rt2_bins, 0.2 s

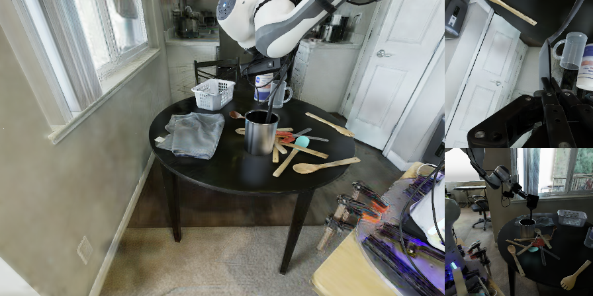R 593 -26 365, 12 -84 -53, 89 33 -32, 2. Camera 68 641 549, 65 -51 -56, -61 -80 2

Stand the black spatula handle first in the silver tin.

0 128 127 116 128 128 128 255
